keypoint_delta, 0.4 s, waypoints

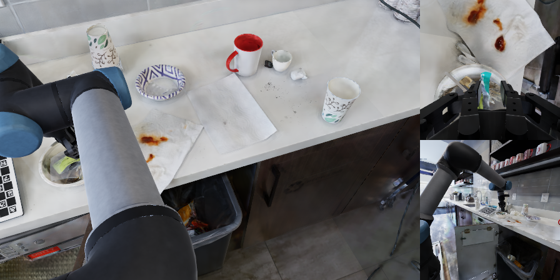R -293 644 466, 22 97 10, 47 -2 -88, 29. Camera 759, 0 80 61, 100 0 0

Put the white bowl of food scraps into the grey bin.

R499488497501500499497501507
